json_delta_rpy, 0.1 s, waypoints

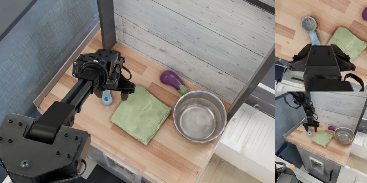R 306 105 53, 0 1 -100, 44 -90 0, 43. Camera 80 -108 778, 33 21 -92, 54 -84 0

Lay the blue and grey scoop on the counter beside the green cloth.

{"arm": {"position": {"x": 1.1, "y": 8.6, "z": -2.3}, "rotation": {"roll": -0.4, "pitch": -0.1, "yaw": 3.7}, "grip": 0.84}}
